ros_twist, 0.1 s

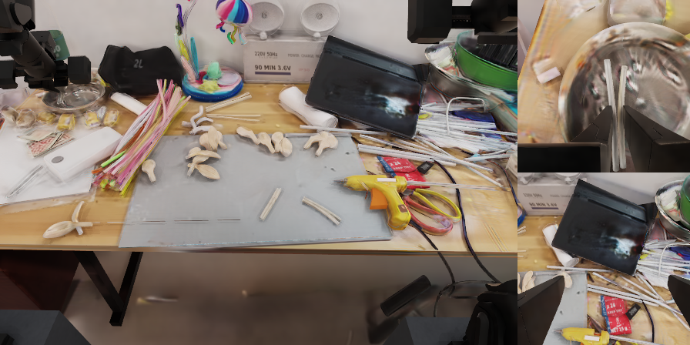R 351 -303 276, 75 0 -66, 1 -100 1, 86. L 585 451 39, 49 10 -87, 19 -98 0, 7. Camera -122 -27 456, 72 -1 -69, 1 -100 2

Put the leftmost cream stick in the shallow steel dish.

right_twist: {linear: {x: 0.000, y: 0.000, z: 0.000}, angular: {x: 0.00, y: 0.00, z: 0.00}}
right_gripper: {position: 0.086}
left_twist: {linear: {x: 0.015, y: 0.000, z: -0.022}, angular: {x: 0.00, y: 0.00, z: 0.00}}
left_gripper: {position: 0.001}
